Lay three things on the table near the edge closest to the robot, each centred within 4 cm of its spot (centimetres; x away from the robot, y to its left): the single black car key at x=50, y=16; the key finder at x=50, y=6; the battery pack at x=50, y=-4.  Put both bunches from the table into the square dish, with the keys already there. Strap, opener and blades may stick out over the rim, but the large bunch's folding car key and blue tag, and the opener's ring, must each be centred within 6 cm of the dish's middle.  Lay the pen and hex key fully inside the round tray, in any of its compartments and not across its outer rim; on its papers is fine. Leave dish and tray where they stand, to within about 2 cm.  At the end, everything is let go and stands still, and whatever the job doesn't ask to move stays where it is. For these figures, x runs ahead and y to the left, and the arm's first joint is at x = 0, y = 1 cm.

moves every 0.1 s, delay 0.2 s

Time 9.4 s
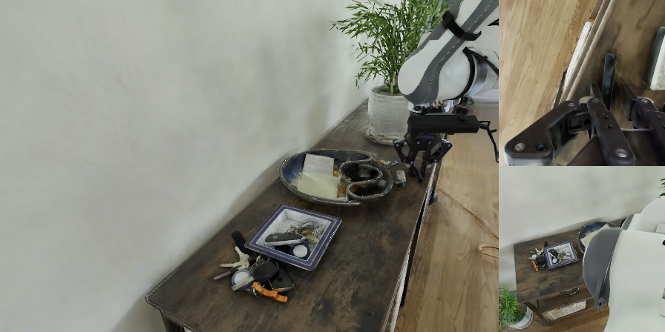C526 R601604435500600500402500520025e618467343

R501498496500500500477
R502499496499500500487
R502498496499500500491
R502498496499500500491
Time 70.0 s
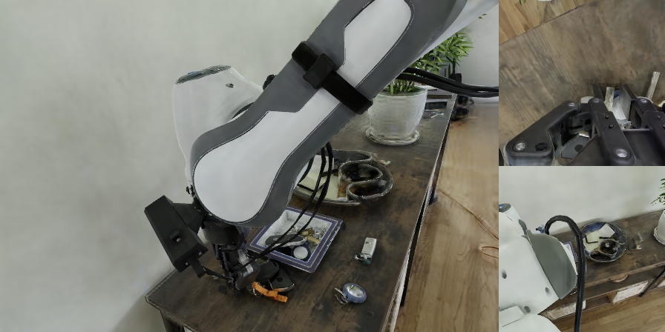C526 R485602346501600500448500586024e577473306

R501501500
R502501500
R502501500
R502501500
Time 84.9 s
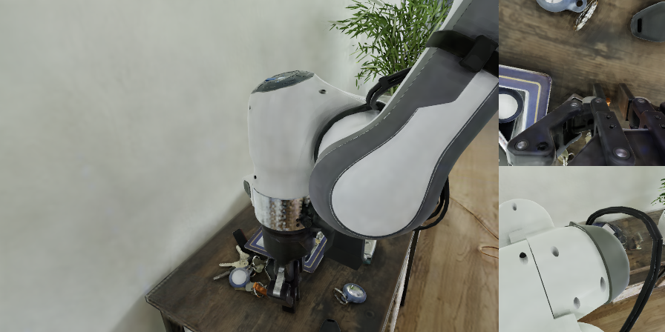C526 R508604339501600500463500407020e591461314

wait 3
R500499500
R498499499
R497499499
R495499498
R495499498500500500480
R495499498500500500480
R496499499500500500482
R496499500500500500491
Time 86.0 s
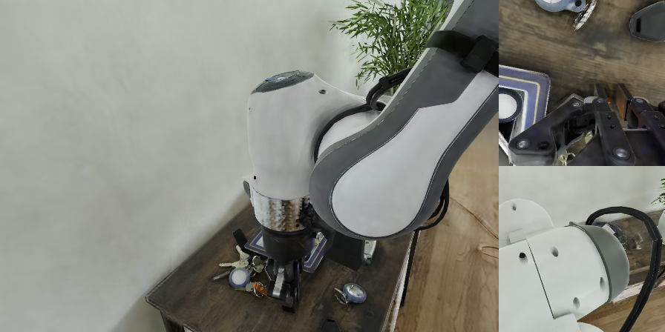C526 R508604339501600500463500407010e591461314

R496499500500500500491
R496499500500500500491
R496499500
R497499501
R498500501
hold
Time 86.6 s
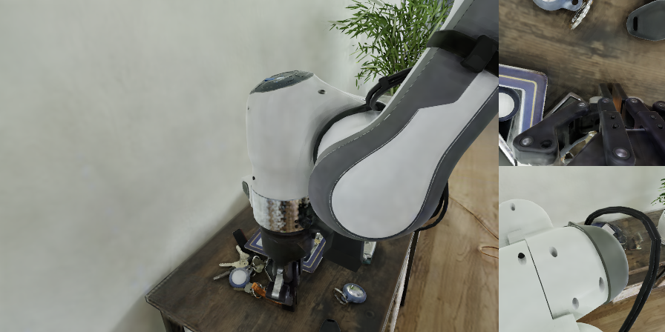C526 R507604339500600500463500407009e591461314

R502493500
R504485500
R504469500
R505454501
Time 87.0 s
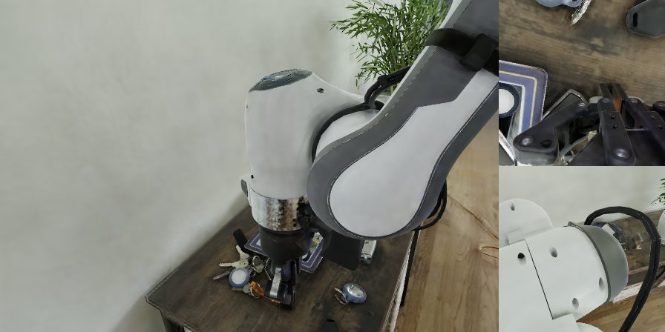C526 R506603339500600500463500407009e591461313

R502442504
R499436506
R497438508
R497443509497499499491
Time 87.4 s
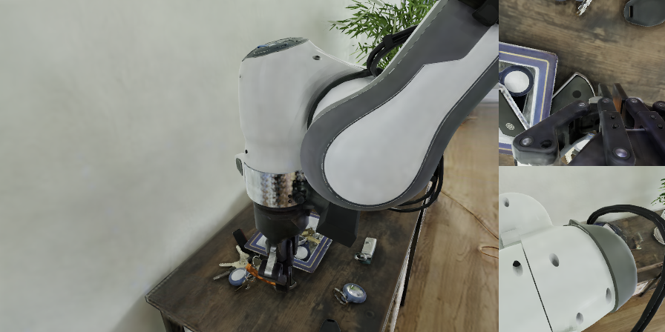C526 R505593341500600502462502408009e595457311

R500462505496499499491
R503479500496498500491
R505493496496498500491
R506499494496498499491
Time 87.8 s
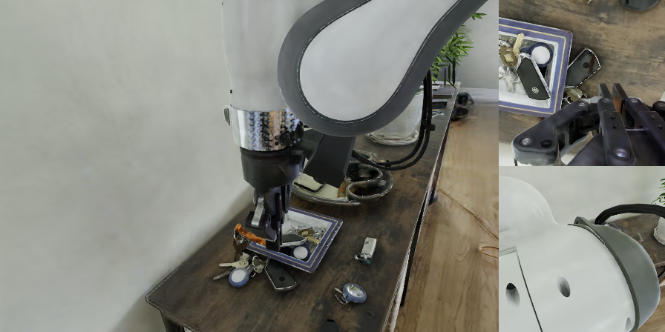C526 R502577345500600503461503408009e600452309

R506499494496498499491
R505499494496498499491
R504499496497499500491
R503498497
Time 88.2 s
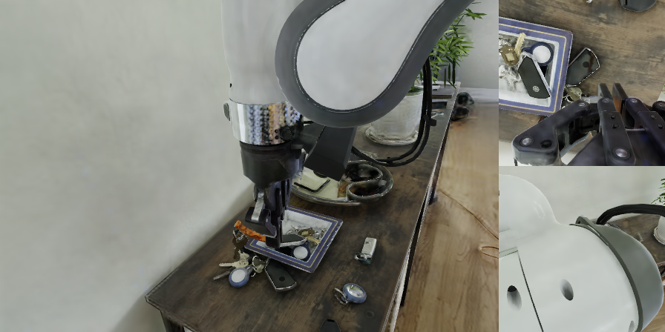C526 R503577345500600502462502408009e600452309

R503499498
R503499498
R502499499
R502499499
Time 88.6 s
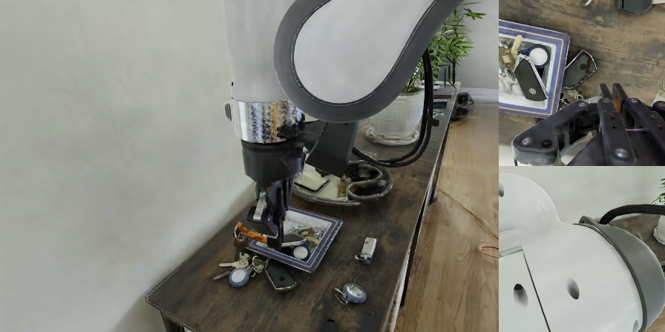C526 R503577344500600499462499407009e601452309

R502498500
R502498500
hold
hold
hold
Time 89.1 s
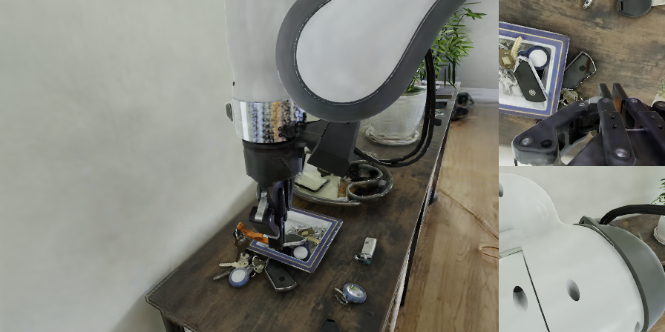C526 R504576344500600500463500407009e601451309

hold
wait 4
R501501506500508500491
R504500512500516500491
R507500518500523500491
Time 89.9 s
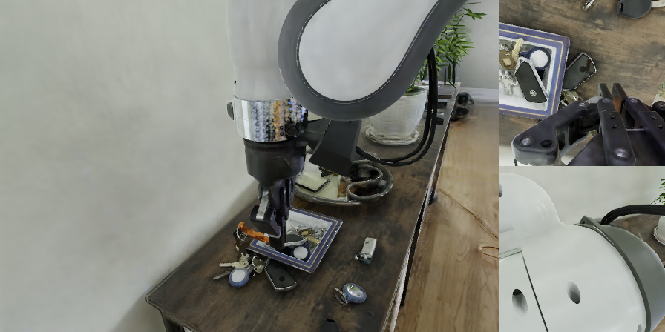C526 R504576344500600499461499408009e601451309

R508500521501526500491
R508499521501528500491
R507499520501528500491
R506498519501528500491
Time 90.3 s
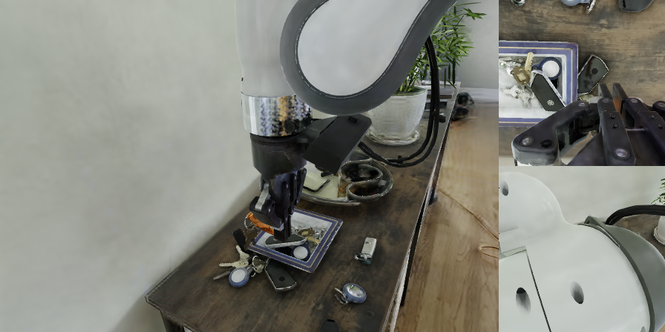C526 R507576350500600499441499419009e602451309

R506498518501528500491
R506498518501529500491
R506499518500529500491
R505500518500529500491
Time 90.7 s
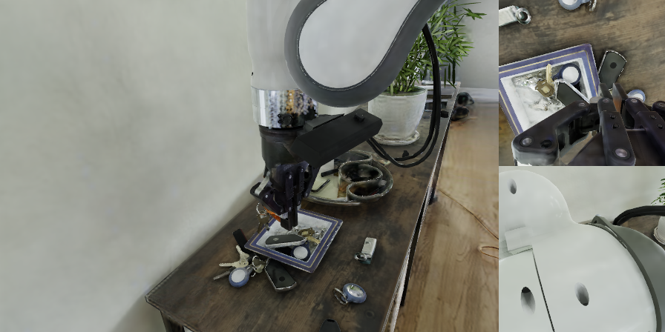C526 R510576355500600499423500436009e602451310

R505501518501528500491
R504505518501525499491
R503509518501522499491
R500520513501515500491
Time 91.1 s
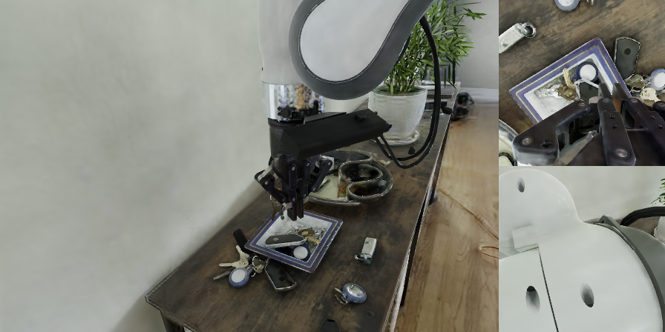C526 R513576361500600499407500463009e603451311

R497530509501509500491
R494529505501505500491
R493531503
R492529502
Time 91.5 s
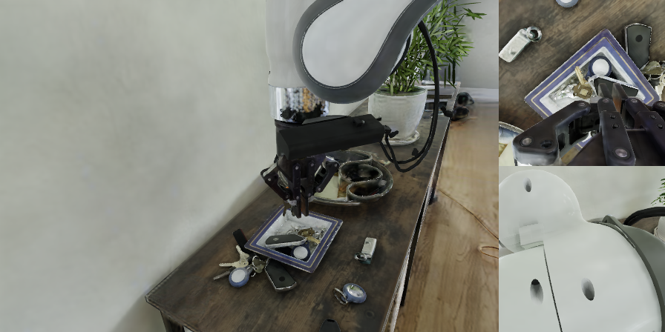C526 R515579364500600499404500474009e602452312

R492523503
R492521503
R492519503
R492517503
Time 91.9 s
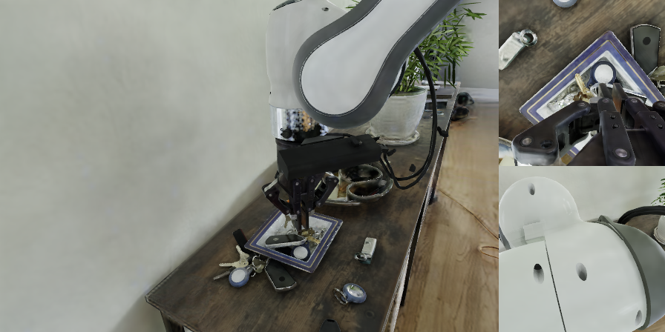C526 R515586364501600498403500475009e600455314

R492514503
R492514503
R492515503
R493516503
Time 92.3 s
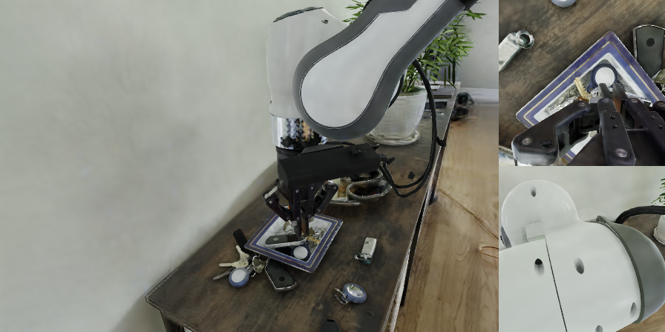C526 R515589364501600498403500475009e598456315

R493517503
R493514504502501500515
R493511504502501500515
R492509504502501500515
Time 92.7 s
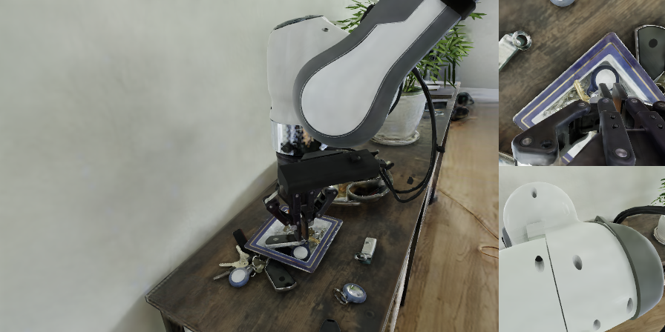C526 R515592364501600498403500475009e597457316

R492507504502501501507
R492507504
R493507503
R495505502
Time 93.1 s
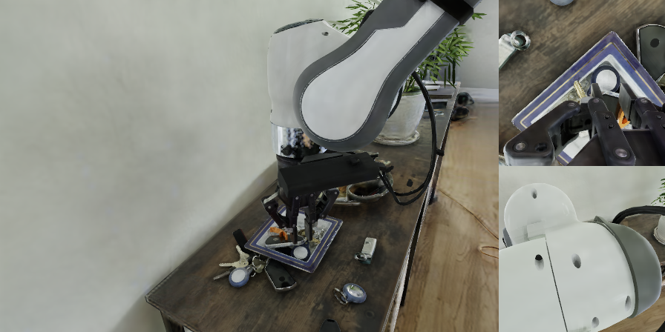C526 R515593364500600499403500476024e597458316

R496503502
R498501502
R500499502
R501499502
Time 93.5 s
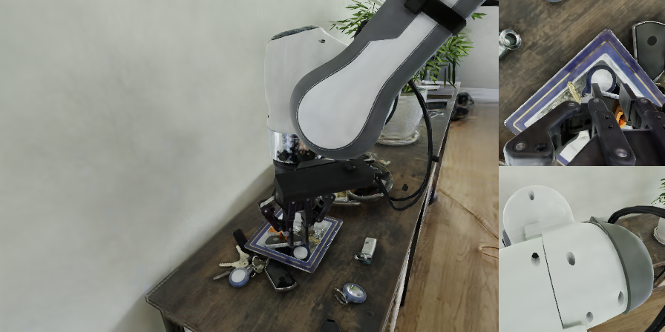C526 R513594364500600499403499476024e595459316

hold
hold
hold
hold
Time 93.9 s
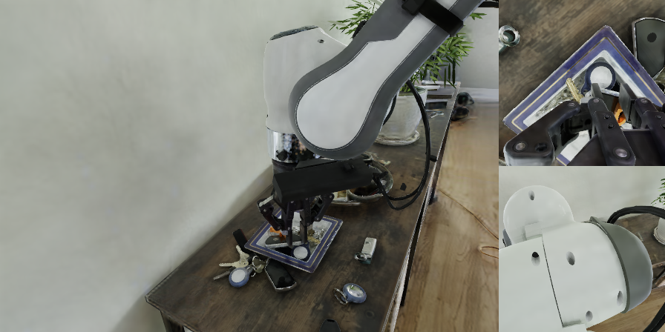C526 R513594365500600500403500476024e595459316

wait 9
R501489498
R501478498
R495471486500497499506
R490467474500495499506
R492474474499495499500
R491485470499495499509
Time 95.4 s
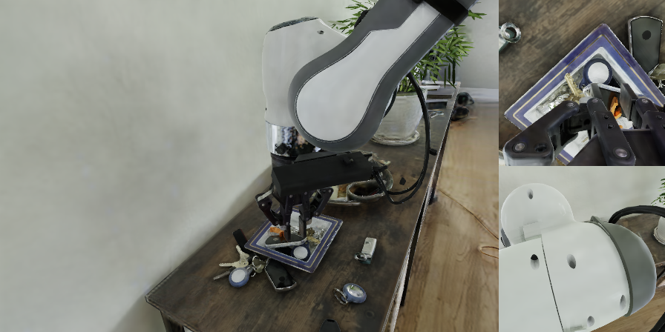C526 R512590365499600500403499475028e596457315

R493495470499494498509
R494500471499494498508
R495502473500495498500
R496501479500496499500
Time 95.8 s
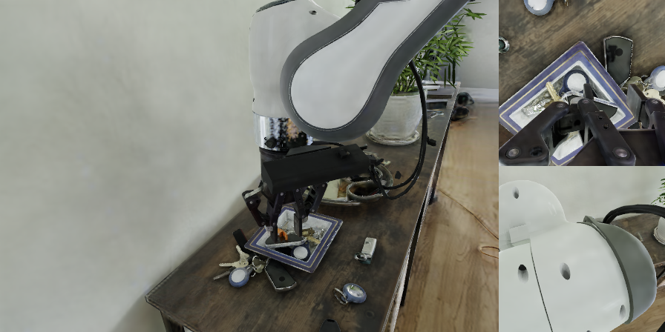C526 R507586356499600500405499469040e597455312

R497501482500497499506
R498501485499497499506
R498501487
R498501487500497499500
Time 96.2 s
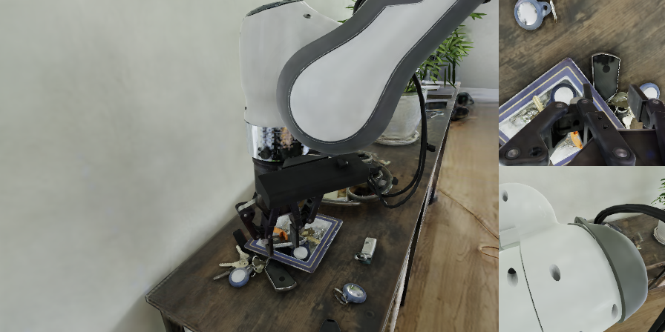C526 R506586351500600500406500466043e596455310

R498501487500497499500
R497502486500497499500
R498502487
R499502490
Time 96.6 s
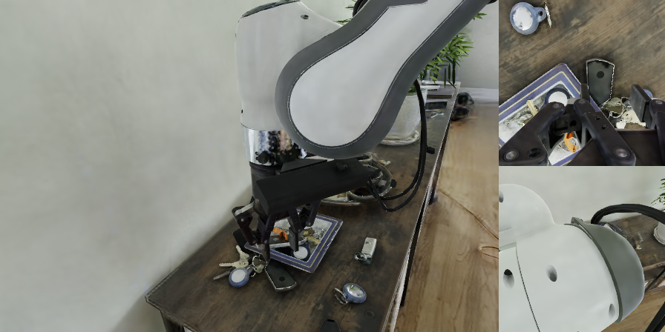C526 R505586349500600500407500463046e596455310

R500501493
R501501495
R501501496
R501501496
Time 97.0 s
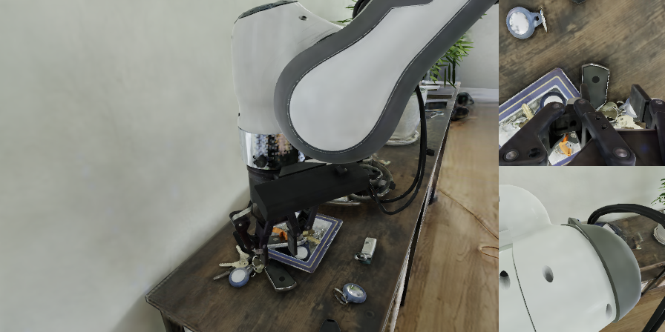C526 R504587347500600500407500462046e595455309

R501501496
R501501496
R500501497
hold
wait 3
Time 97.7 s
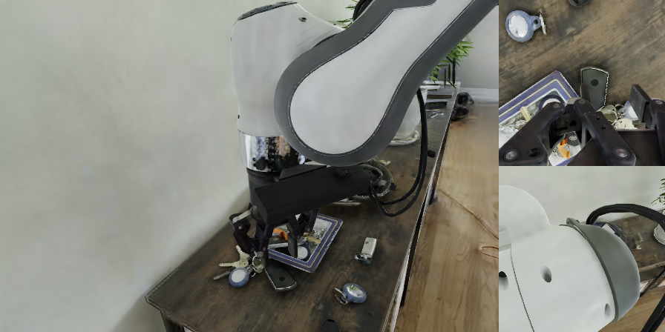C526 R504587346500600500408500462046e595455309

R504509498
R507518495
R508525494
R506528494
R502526497
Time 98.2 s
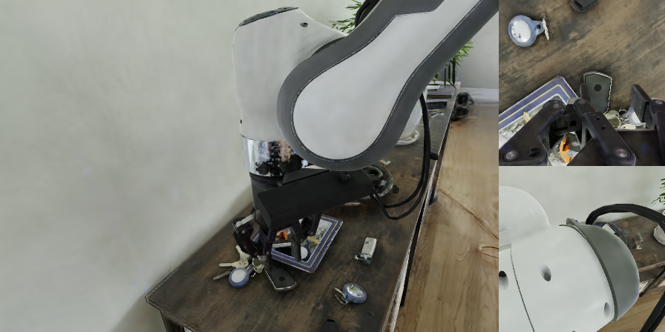C526 R506589345502600499407501462046e595456309

R499522499
R497519502
R496516503
R495512504
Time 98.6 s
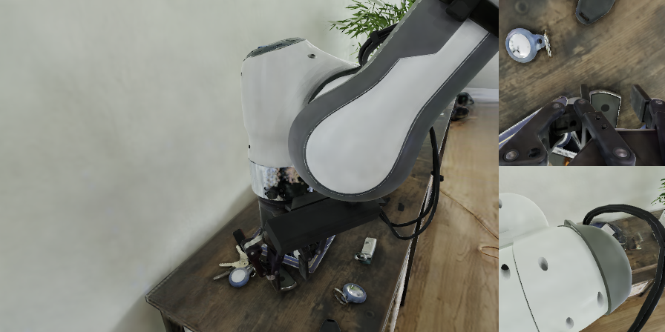C526 R508597343503600499407502462046e593458310

R495511504
R495510505
R495509505
R495510505
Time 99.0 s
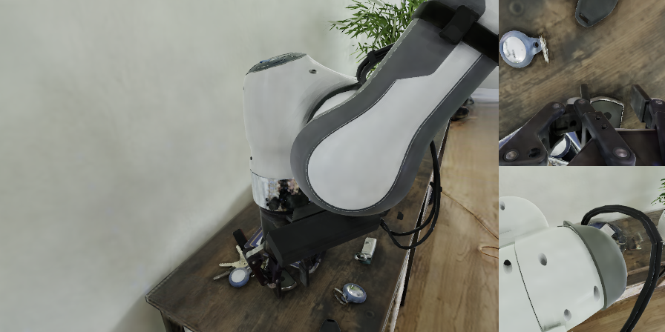C526 R508600342502600499407502462046e591459311

R495511505
R494509505
R494507505
R494504505
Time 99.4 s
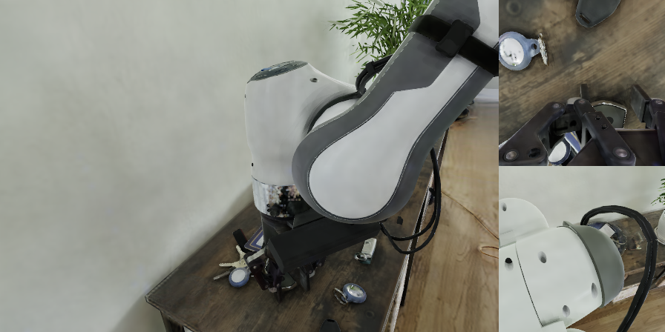C526 R508603342502600499407502462046e591460312

R494502505
R494501506
R494501506
R495502505
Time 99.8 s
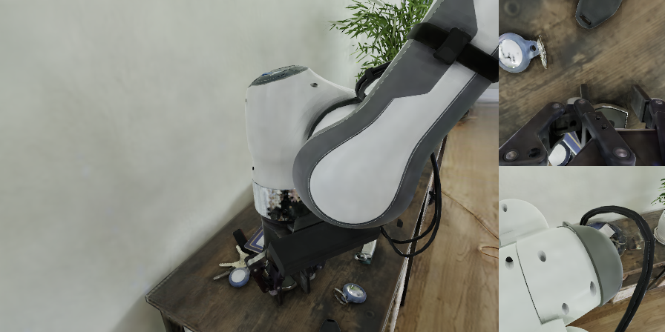C526 R508603342502600499407502462046e590461312

R496502503
R497502501
R498501501
hold
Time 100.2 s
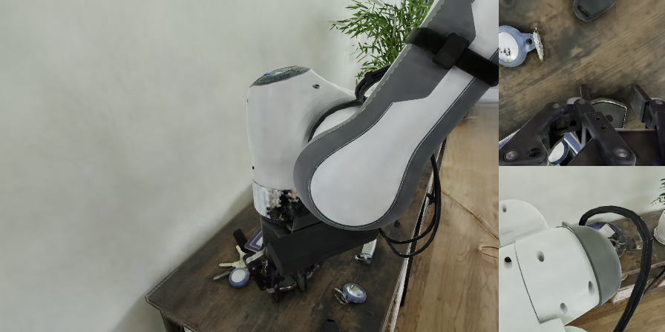C526 R507604344500600500407500462046e590461312

hold
R496499501500502500500
R494500502500503500500
R492500503499504500500
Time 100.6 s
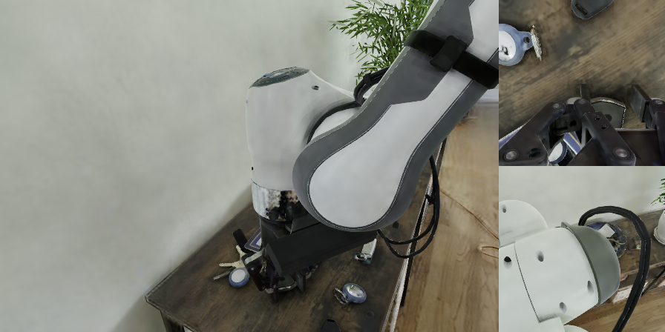C526 R507604344500600500407500462046e589462312

R491500503499505500500
R492501505499506499500
R493501507499506499500
R494500508499507498500
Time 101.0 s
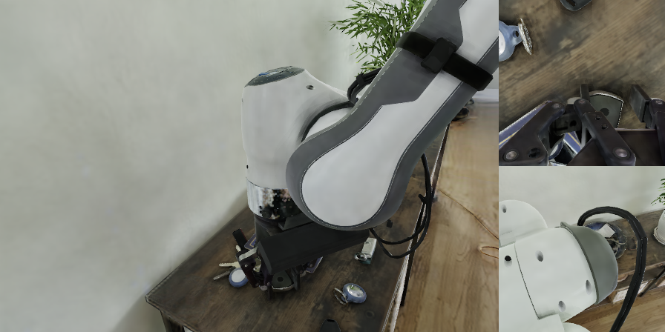C526 R504604345499600501406499466046e588463312

R495500508498507498500
R498500504498505498500
R500500500497503498500
R502500497497502498460
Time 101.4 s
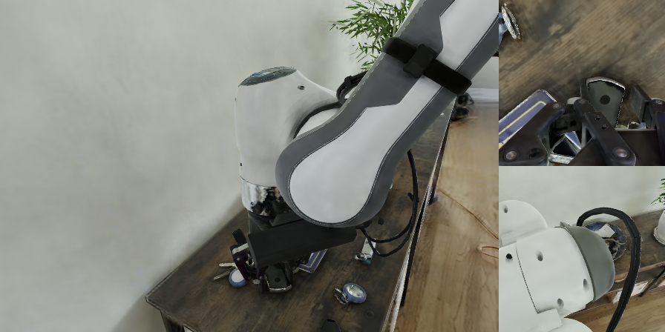C526 R502604349498600502404499471046e587464313

R503499496497502498460
R503499496497501498460
R503498496497501498463
R503499496498501498463
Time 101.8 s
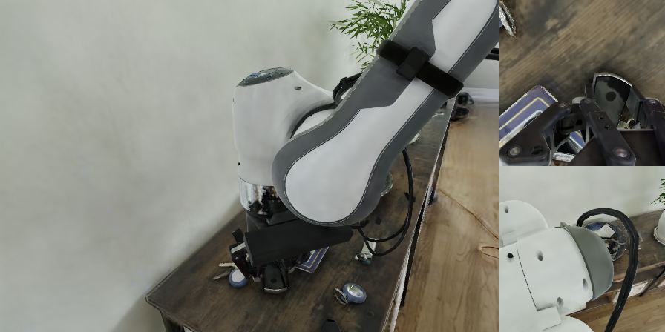C526 R501604349498600502404499473037e587465313

R502499497498500499463
R501499498
hold
hold
